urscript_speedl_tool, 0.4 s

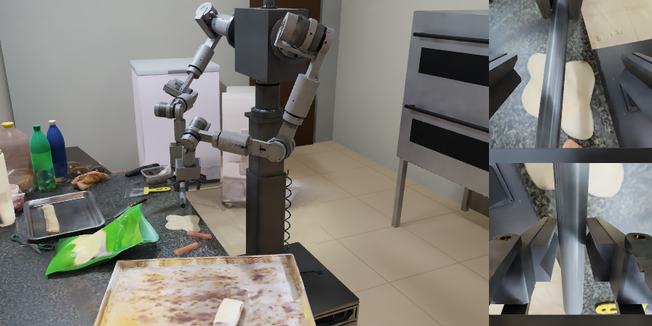R -264 765 1789, -2 99 12, -99 -1 -14, 23. L -232 725 1692, -13 76 63, 98 0 21, 74. Base. Camera 890, 0 34 94, 100 0 0

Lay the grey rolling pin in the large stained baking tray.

speedl(in_tool([0.004, -0.025, -0.017, 0.00, -0.02, -0.17]), a=5) # right
rq_move(255) # right
speedl(in_tool([0.000, 0.000, 0.000, 0.00, 0.00, 0.00]), a=5) # left
rq_move(0) # left
set_base([0.000, 0.000, 0.000])
